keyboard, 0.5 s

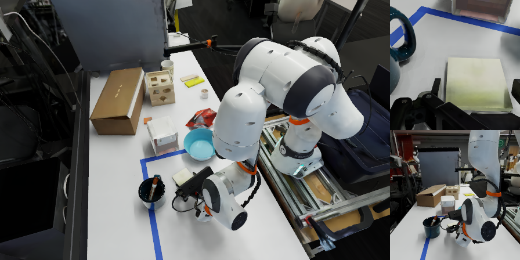R -43 853 433, -53 52 67, 78 0 62, 89. Camera 871, 0 76 64, 100 0 0

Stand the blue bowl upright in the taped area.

> r1
